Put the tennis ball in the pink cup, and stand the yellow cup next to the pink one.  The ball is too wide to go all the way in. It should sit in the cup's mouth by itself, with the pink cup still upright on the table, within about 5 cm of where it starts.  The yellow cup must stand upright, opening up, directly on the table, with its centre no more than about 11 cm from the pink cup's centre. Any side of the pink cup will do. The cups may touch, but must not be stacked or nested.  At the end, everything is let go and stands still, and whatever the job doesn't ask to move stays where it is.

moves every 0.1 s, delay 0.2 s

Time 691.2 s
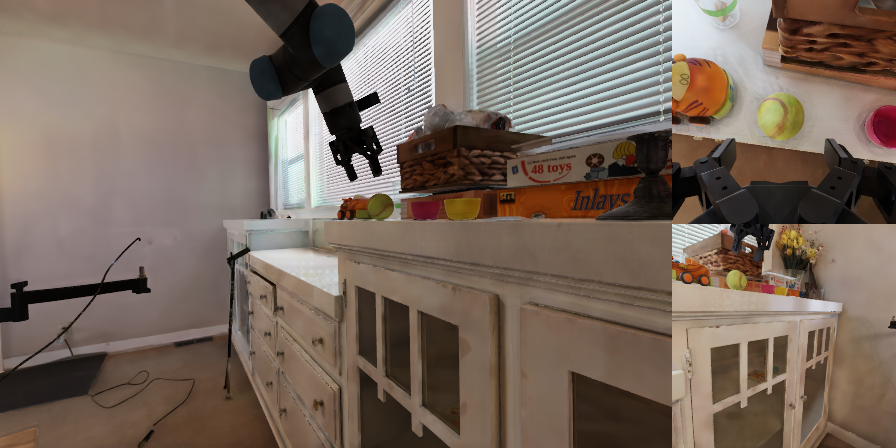C501 R518480437535591523555500416080

R503504501
R506508503
R513519508
R519529513
R522537515
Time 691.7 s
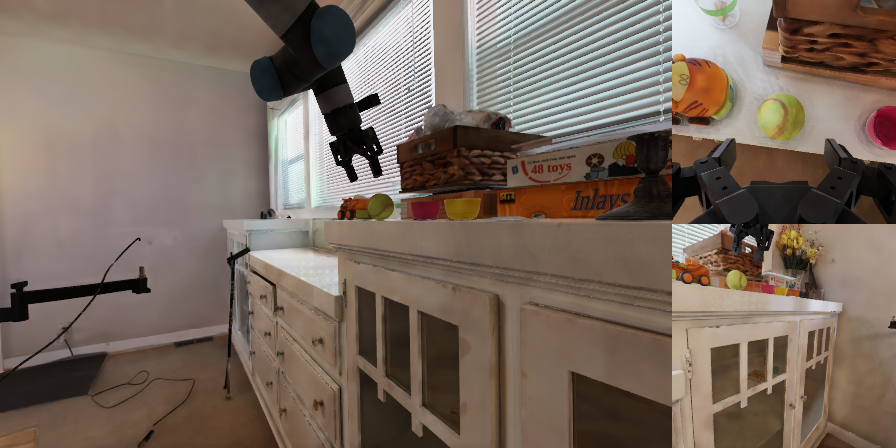C501 R518481437535591523555500416080

R523541515
R520538513
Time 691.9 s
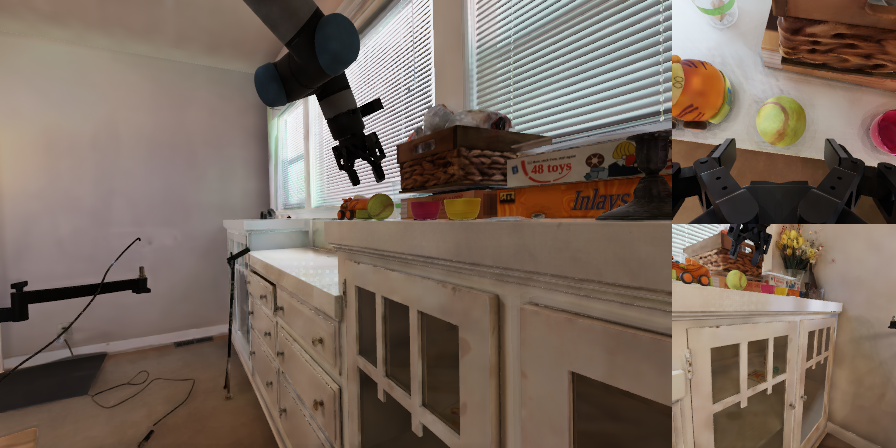C501 R521485439535591523555500416080

R517534510
R513526507
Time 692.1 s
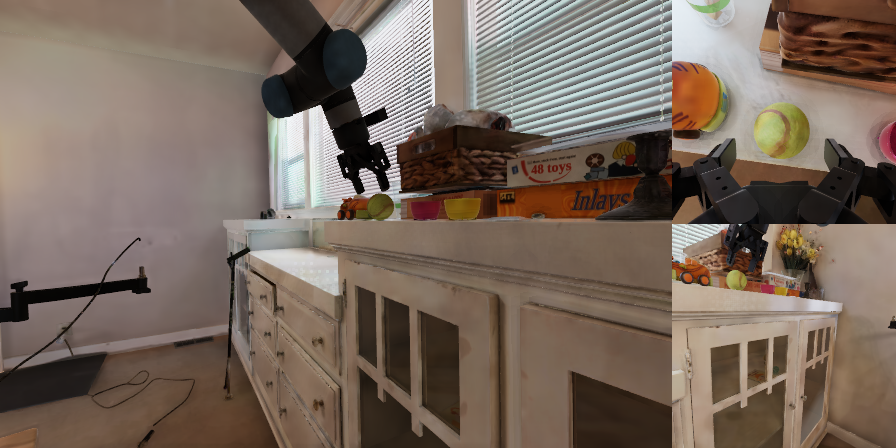C501 R523489440535591523555500416080

R510520505
R507513503
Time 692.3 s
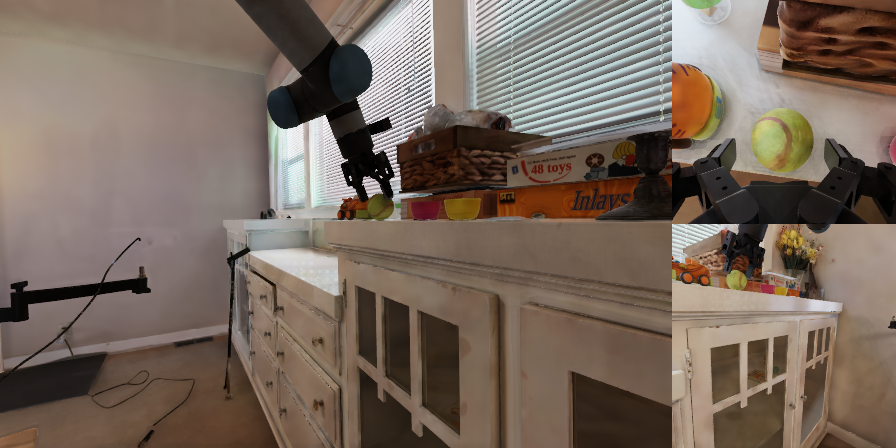C501 R525494442535591523555500416080

R505508501
R504504500
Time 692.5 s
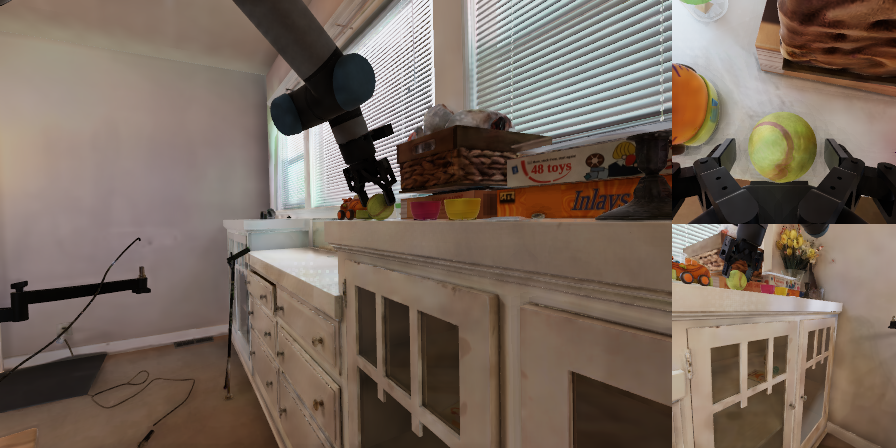C501 R526496443535591523555500416080

R503502499
R503500499
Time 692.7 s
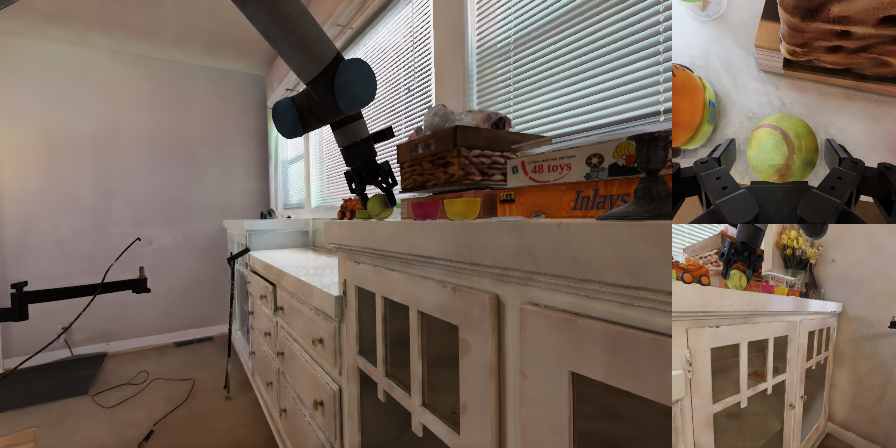C501 R526497443535591523555500416080

R503500499
R502500499
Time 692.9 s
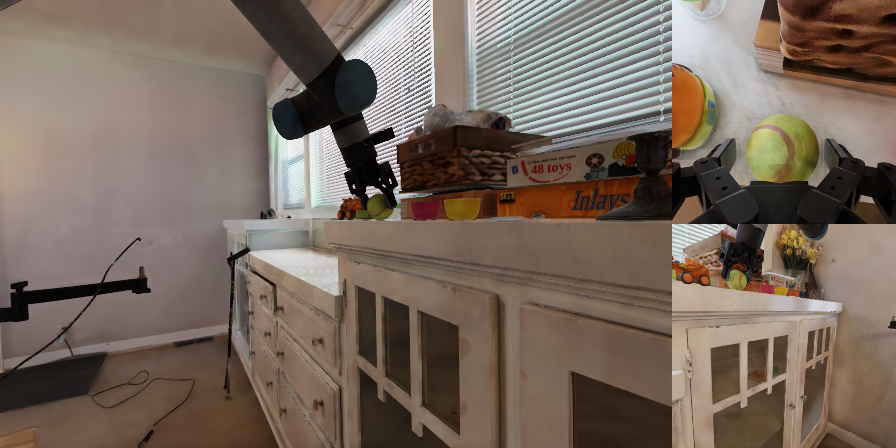C501 R527497443535591523555500416080

hold
hold
hold
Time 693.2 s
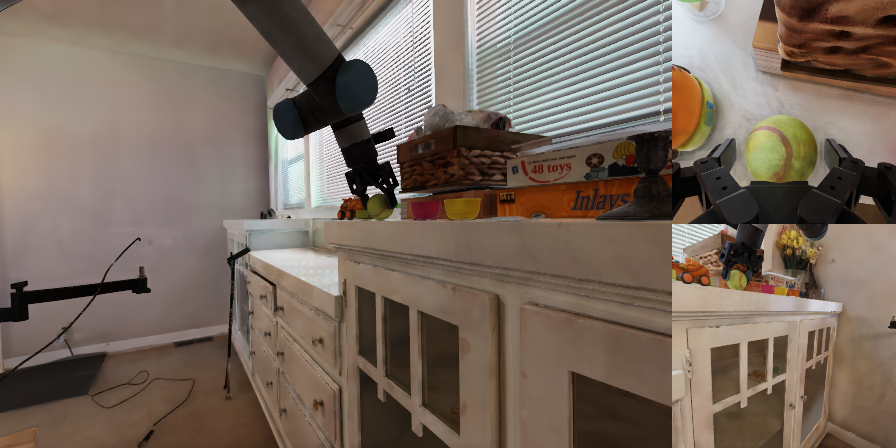C501 R527497443535591523555500416080

hold
R499500500500500500460
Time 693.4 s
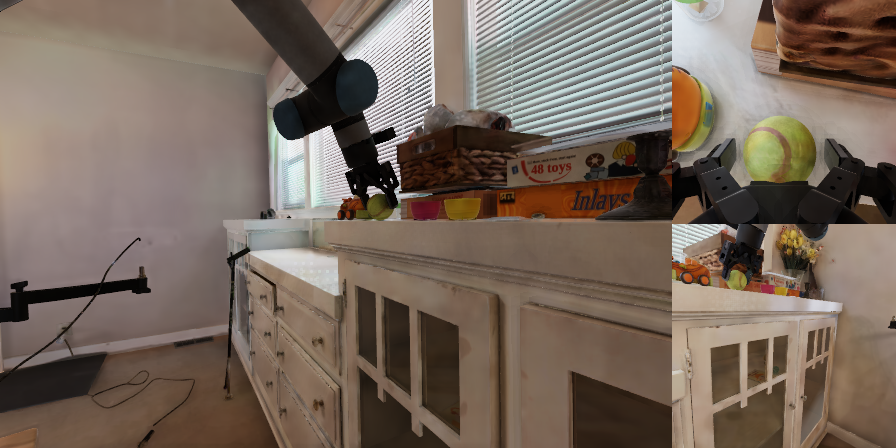C501 R527497443535591523555500416080

R499500500500500500460
R499500500500500500460
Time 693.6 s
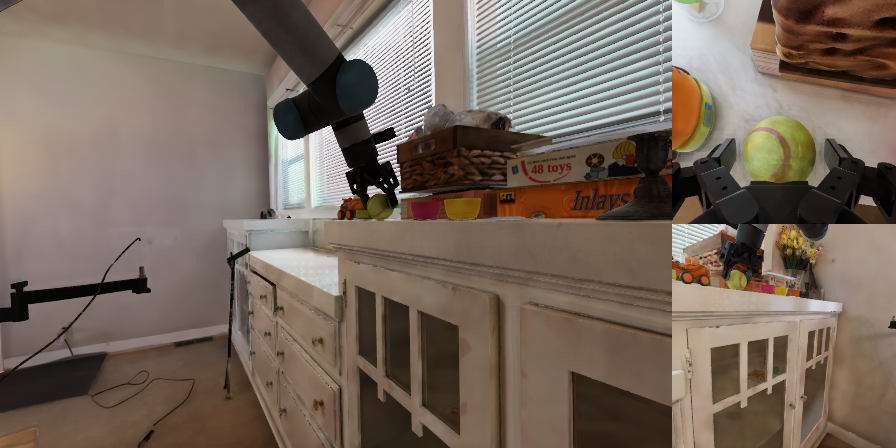C501 R527497443535591523555500416080

hold
R499494500499500500460
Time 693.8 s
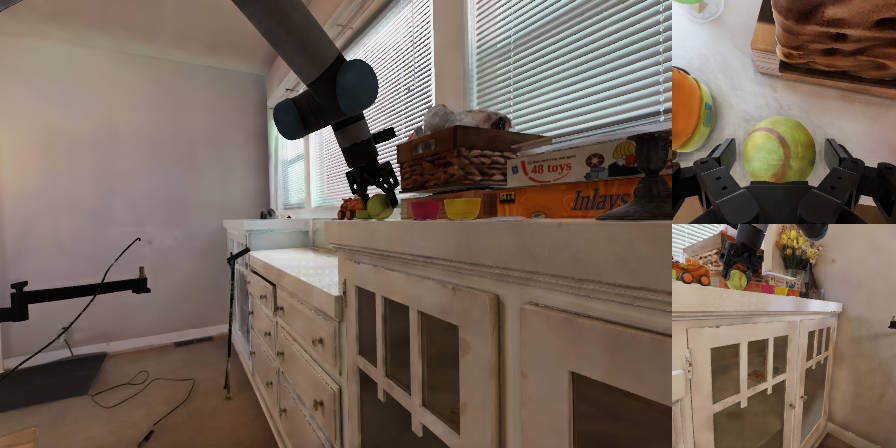C501 R527497443535590524555500416072

R499488500499500500460
R502475495499500500460
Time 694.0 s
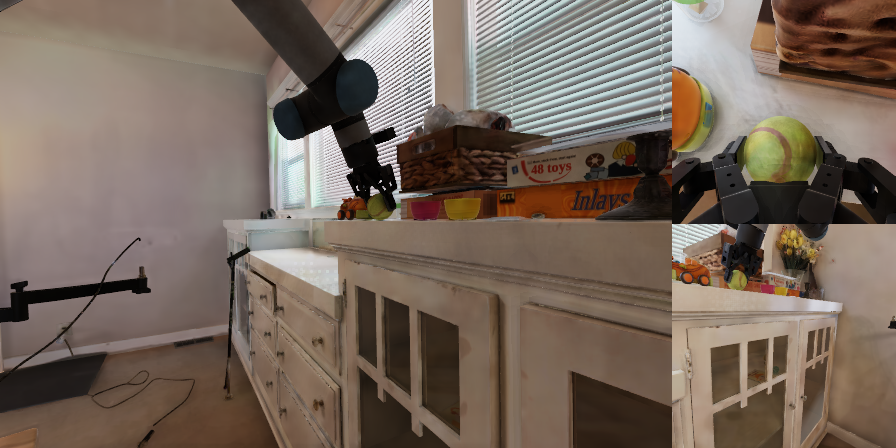C501 R527497443535591523555500416059

R505462491500500500460
R513460479
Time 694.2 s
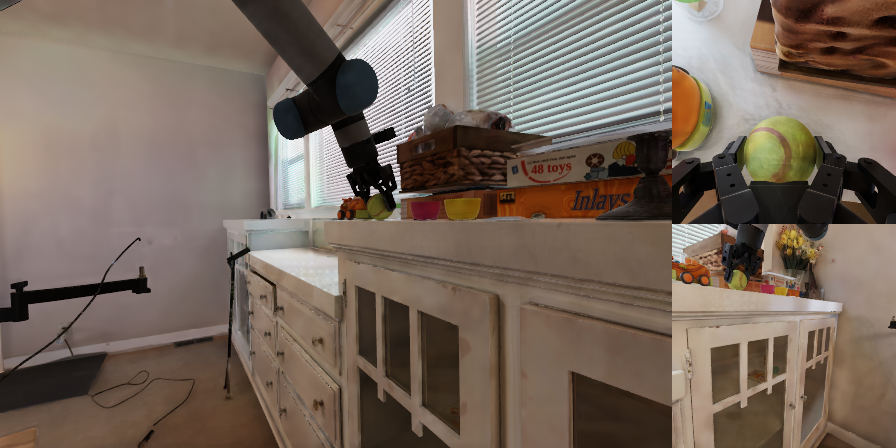C501 R527496442535591523555500416059

R520463467
R525473457
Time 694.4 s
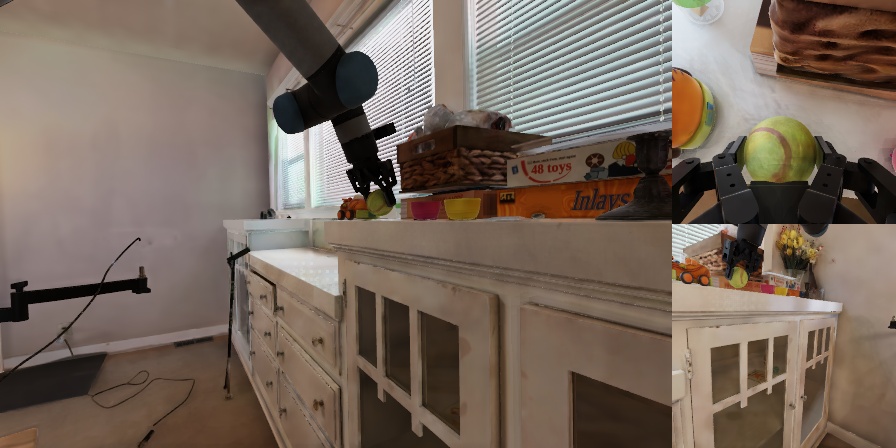C501 R528492441535591523555500416059

R528483451
R525489456
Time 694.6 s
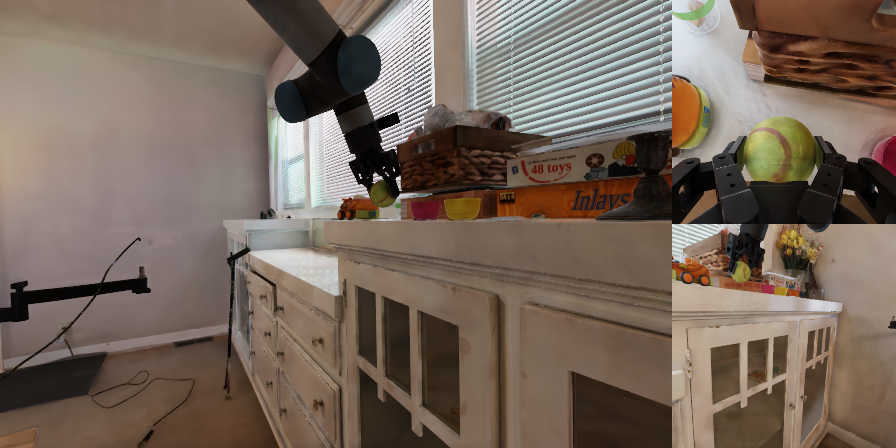C501 R530488437535591523555500416059

R520493463
R514495475
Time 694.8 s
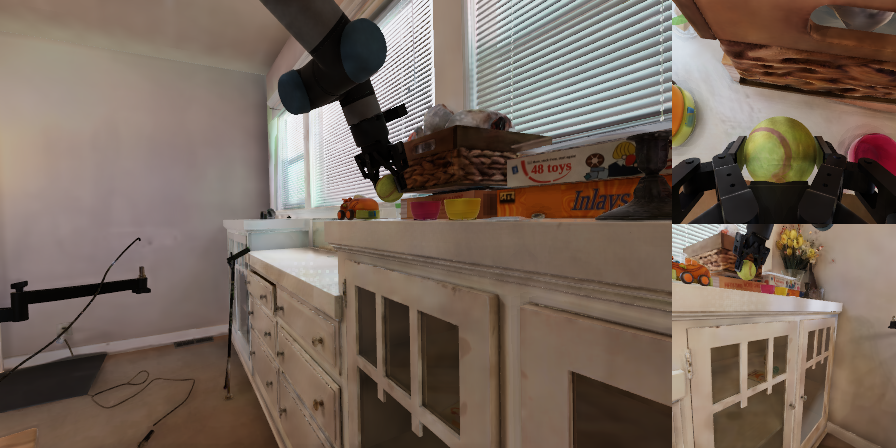C501 R533487431535591523555500416059

R508495485
R505495492
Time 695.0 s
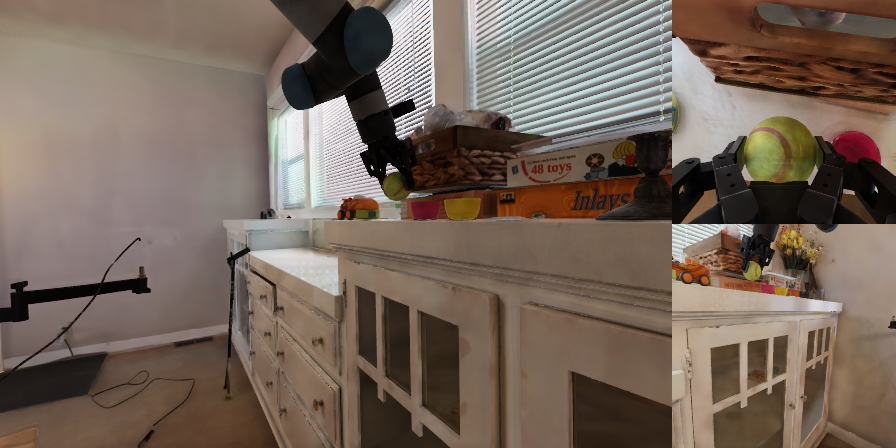C501 R535487427535591523555500416059

R502495496
R501495498
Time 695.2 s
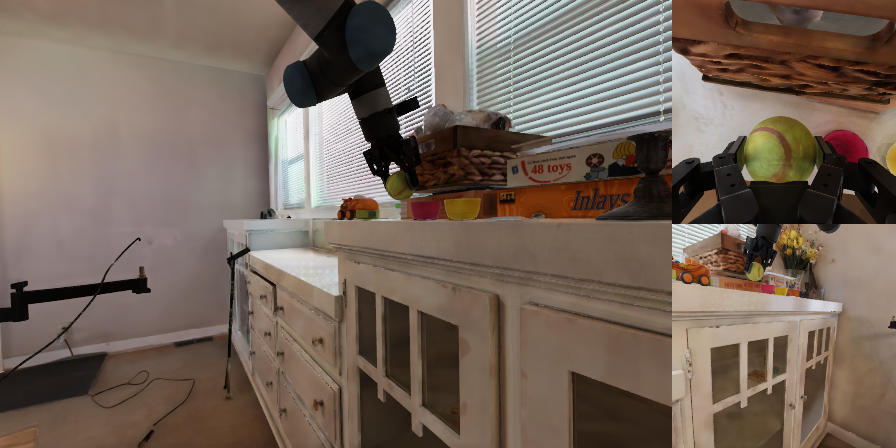C501 R536487425535591523555500416059

R501496499
R501496500
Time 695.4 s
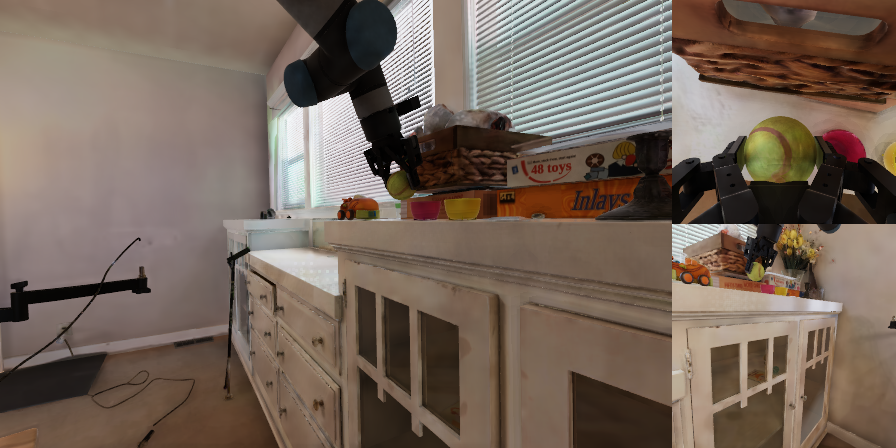C501 R536487425535591523555500416059

R501497500
hold
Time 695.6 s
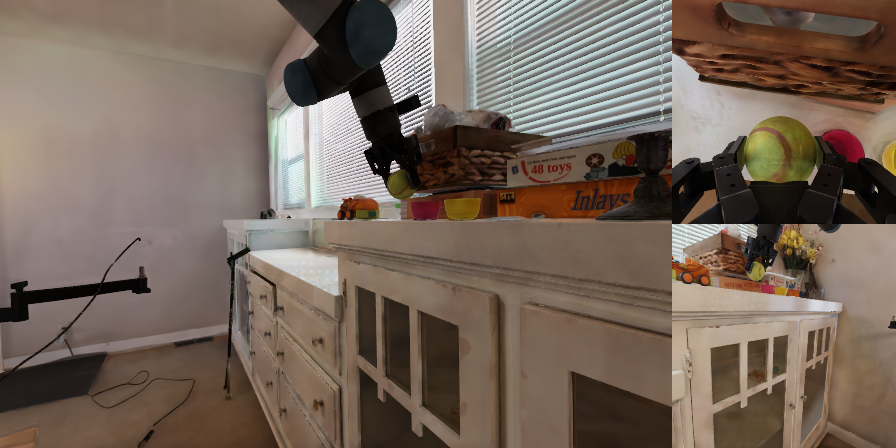C501 R537486424535591523555500416059

hold
hold
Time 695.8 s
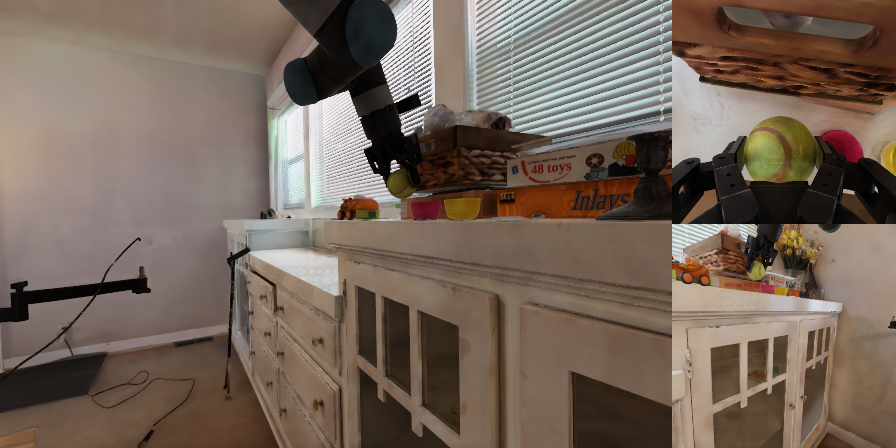C501 R537486424535591523555500416059

hold
hold
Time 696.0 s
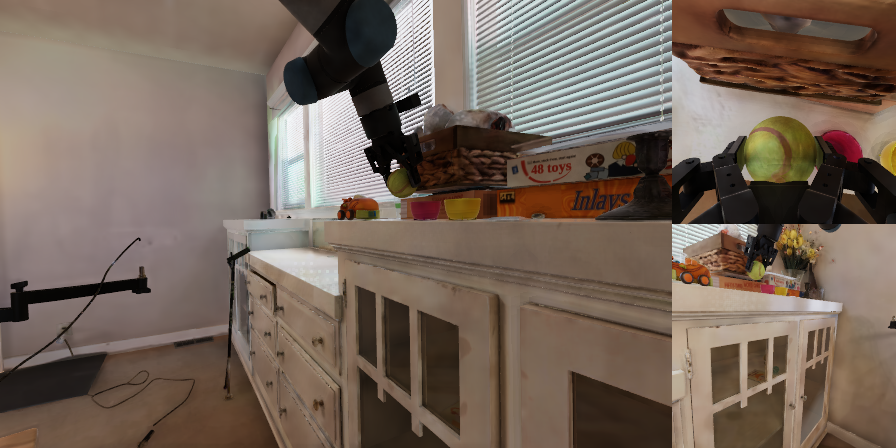C501 R537486424535591523555500416059

R502500496
R505500491
R512500478
R519500467
R522501461
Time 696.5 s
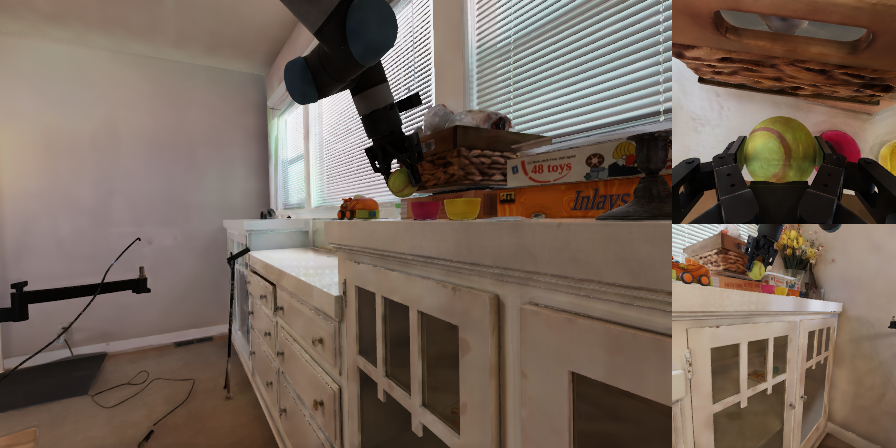C501 R538485423535591523555500416059

R523503460
R518511467
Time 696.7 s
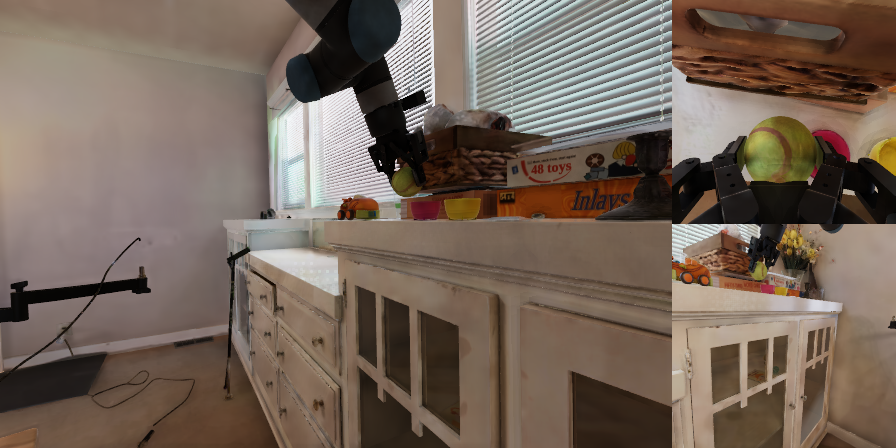C501 R540485419535591523555500416059

R513519475
R508521484
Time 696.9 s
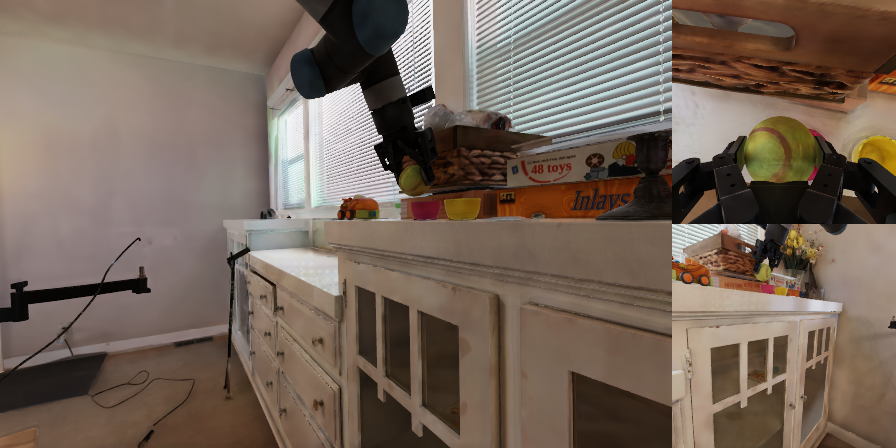C501 R543486414535591523555500416059

R504522491
R501518495500500500519
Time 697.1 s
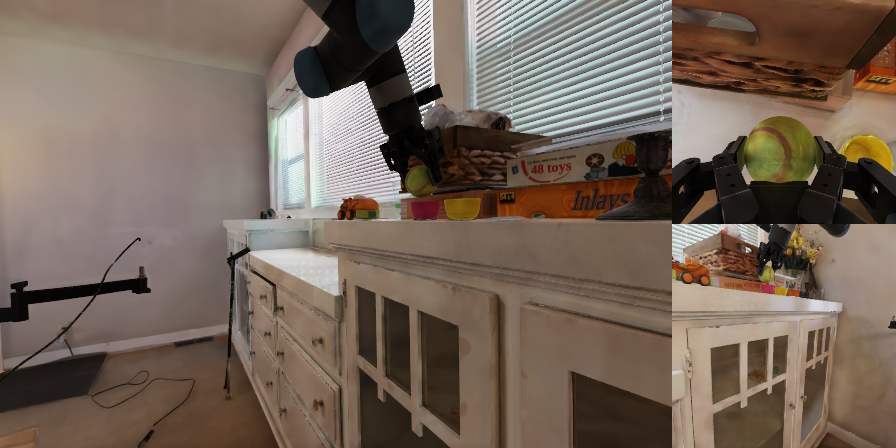C501 R544487412536590523555500416059

R500514498500500500519
R499511499500500501519
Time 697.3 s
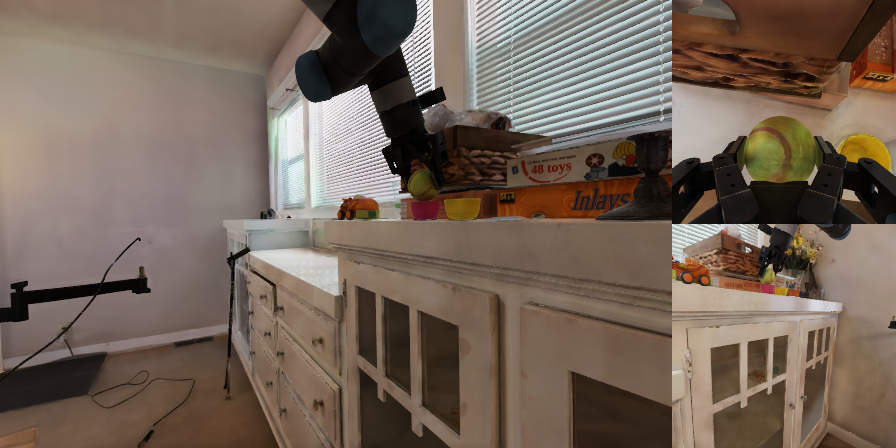C501 R545489411536590523555500416059

R499509499499500501519
R499507499499500501519
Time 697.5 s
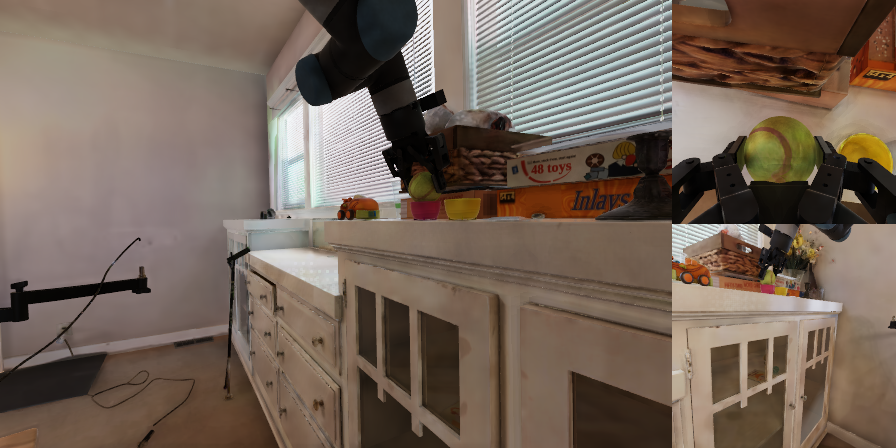C501 R545490410536590524555500416059

R499507499499500501505
R499506499
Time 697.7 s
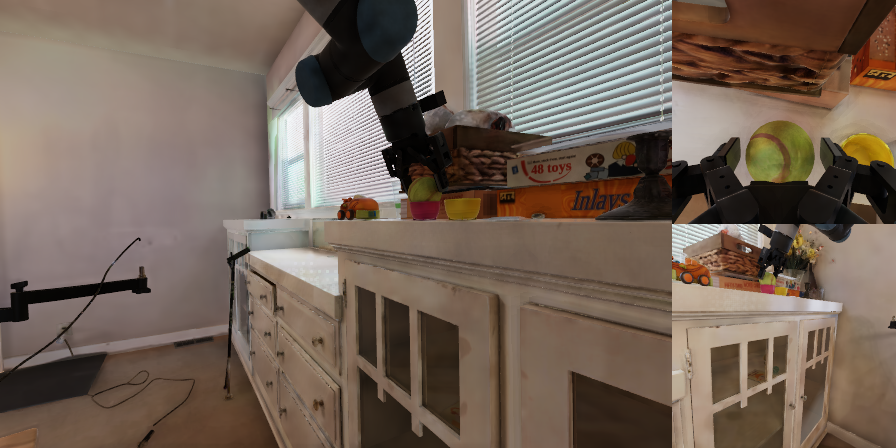C501 R545490410536590523555500416078

R499504500
R499502500
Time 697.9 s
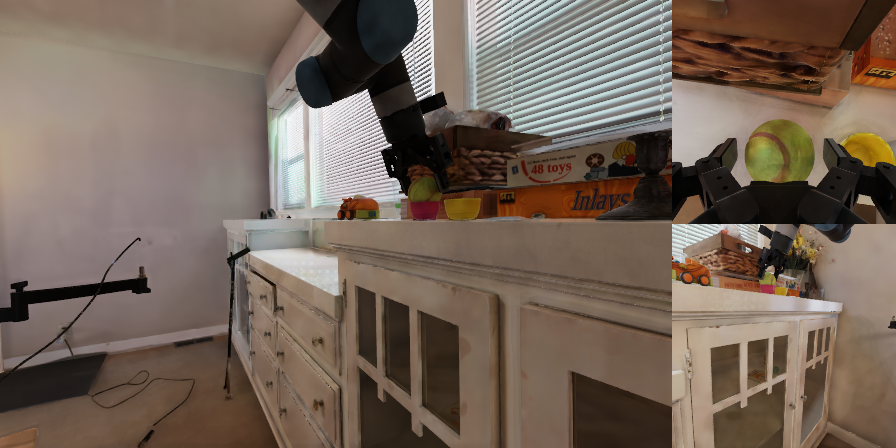C501 R545491410536590523555500416078

hold
hold
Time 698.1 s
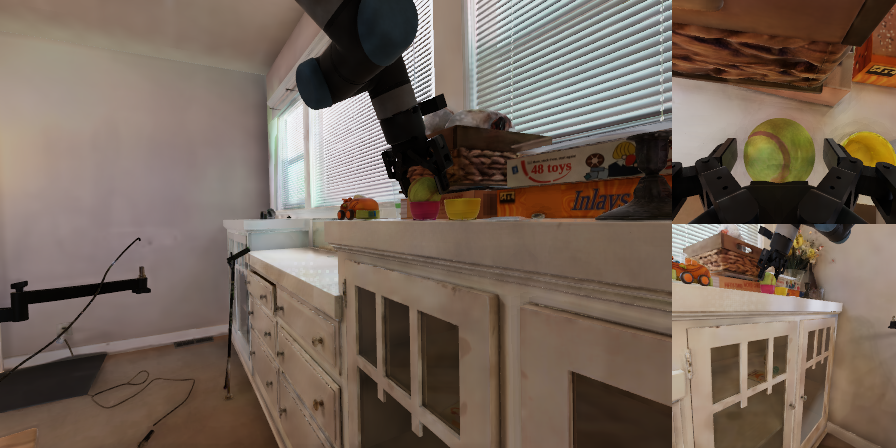C501 R545492410535591523555500416078

R498495499
R497490498
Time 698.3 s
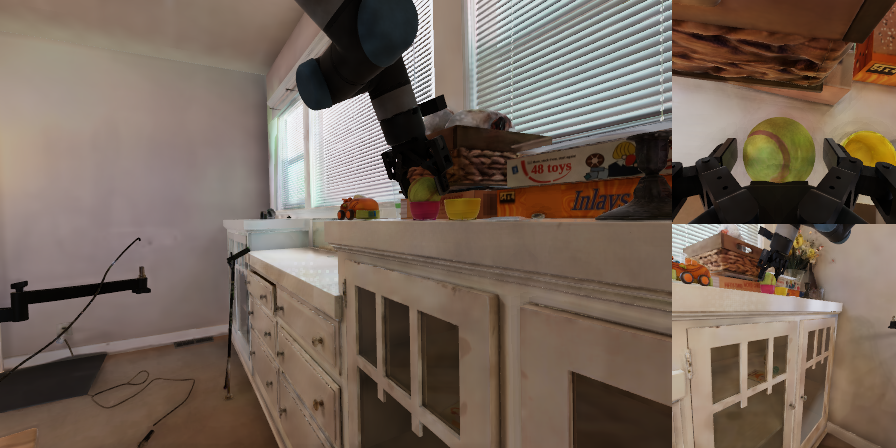C501 R544492410535591523555500416078

R492477495
R487465492
R482451488
R478440485
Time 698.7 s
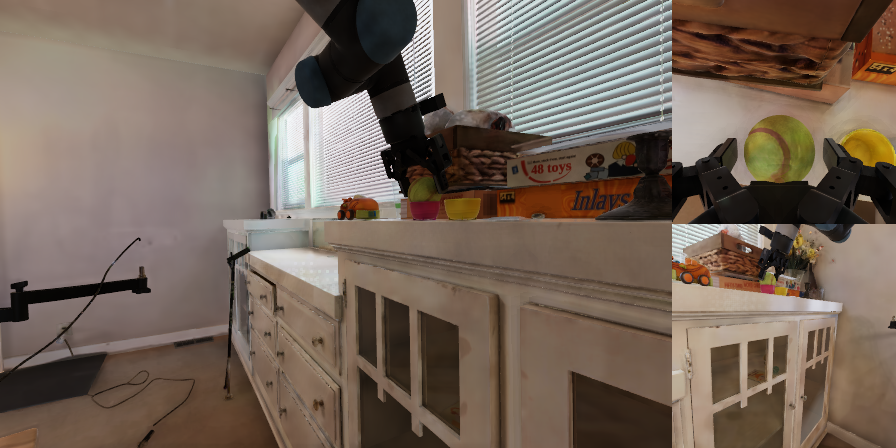C501 R543490409535591523555500416078

R478440485
R479443485
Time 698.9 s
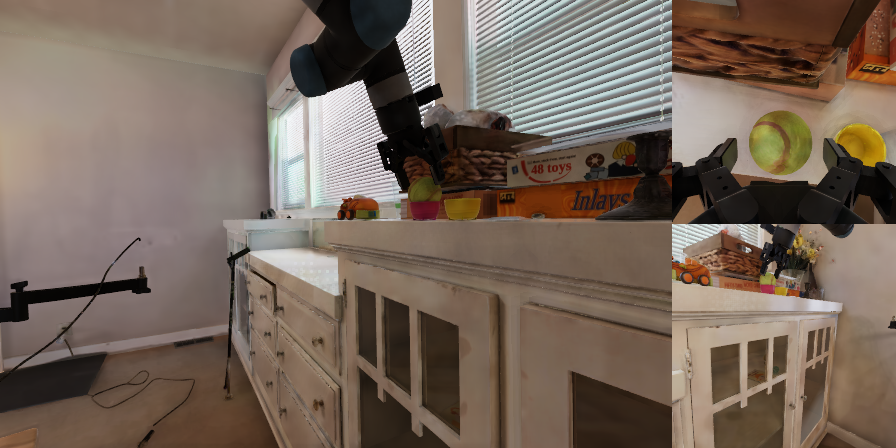C501 R541484408535591523555500416078

R484454488
R488464490
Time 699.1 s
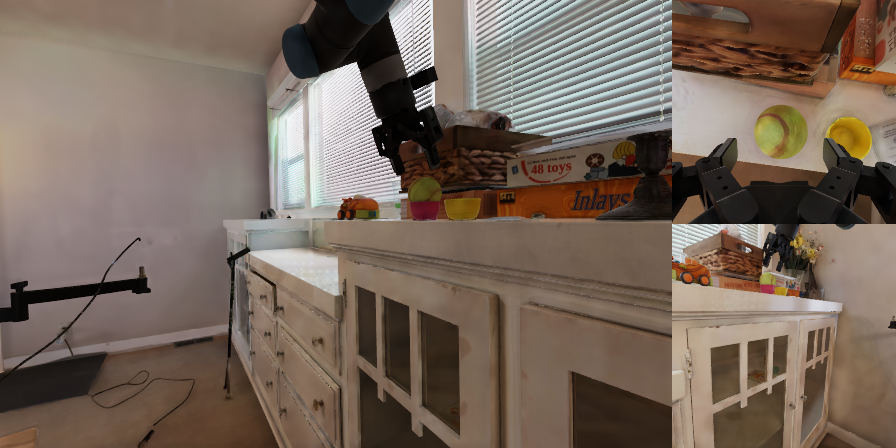C501 R538477406535591522555500416078

R492475493
R495484496
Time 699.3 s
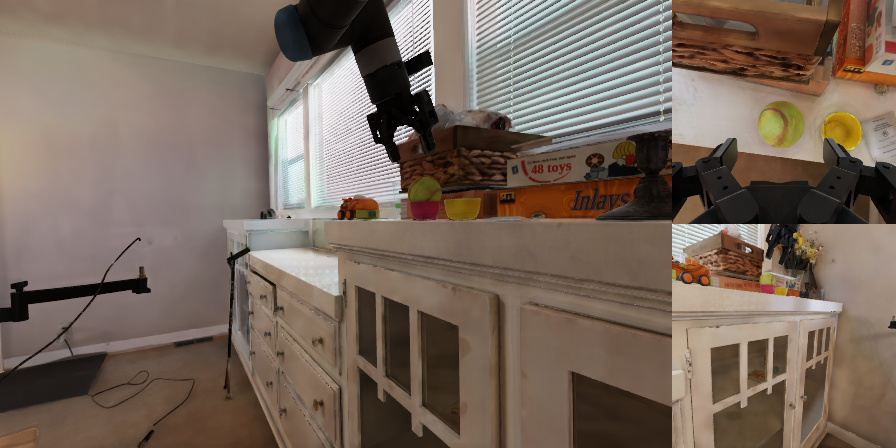C501 R536472405535591522555500416078

R497489497
R498493498
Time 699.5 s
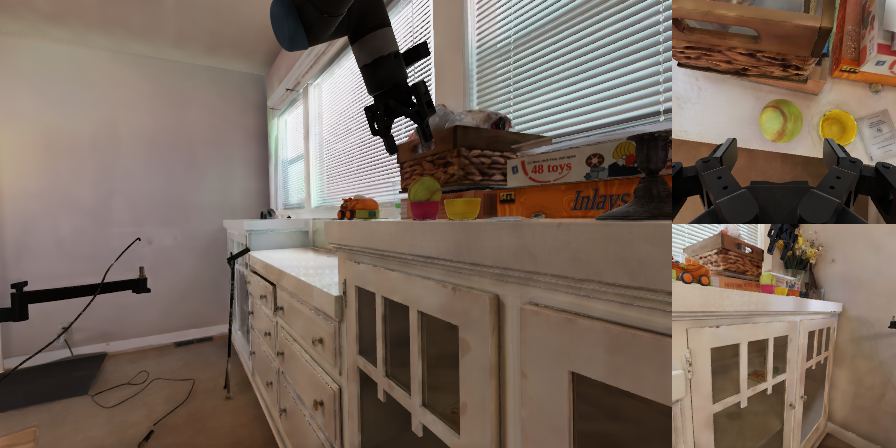C501 R536470405535591522555500416078

R499494499
R500495499
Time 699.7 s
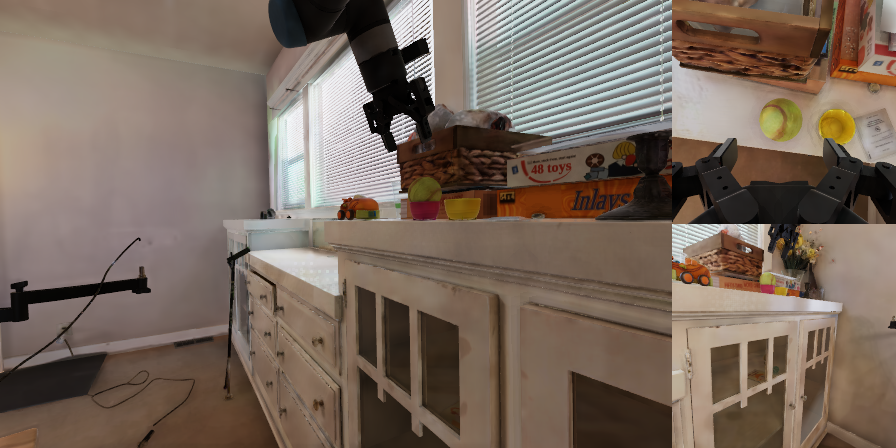C501 R535469404535591522555500416078

R500496499
R500497499
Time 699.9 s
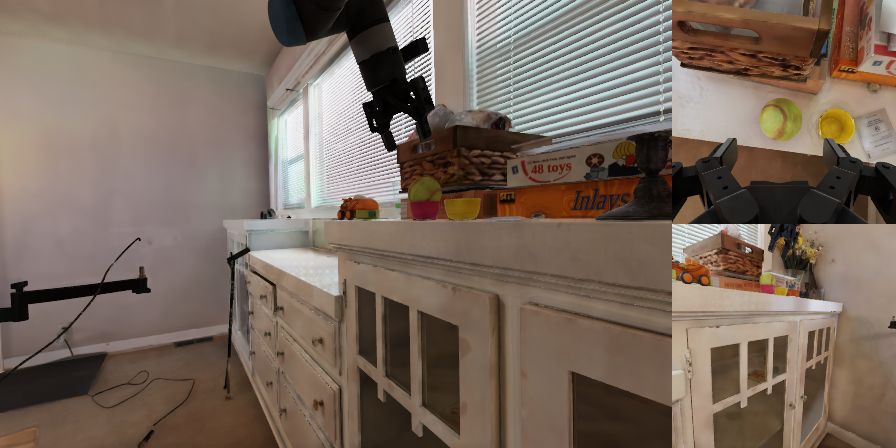C501 R535469404535591523555500416078

hold
hold
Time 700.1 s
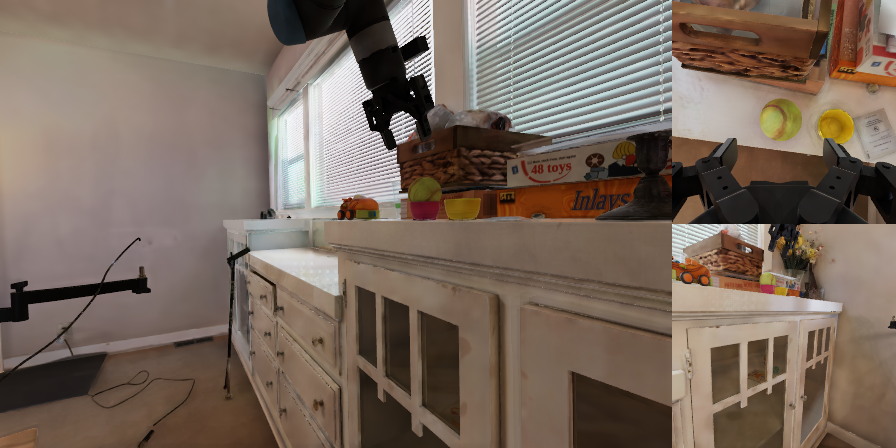C501 R535468404535591523555500416078

hold
hold
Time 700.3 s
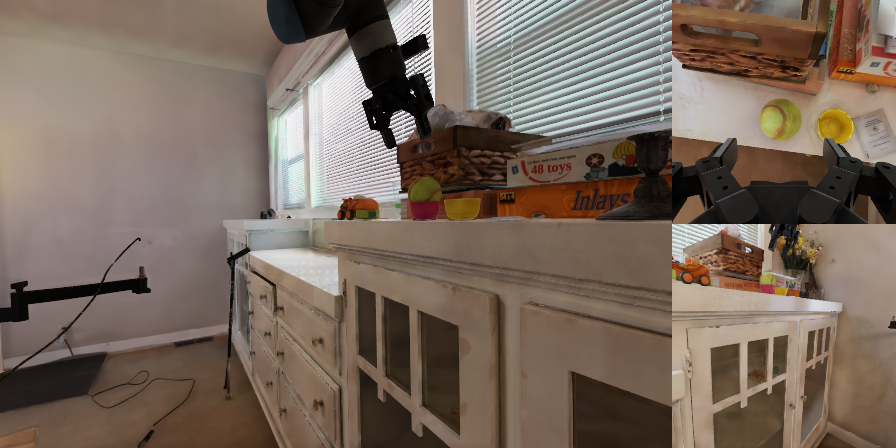C501 R535468404535591523555500416078

hold
hold
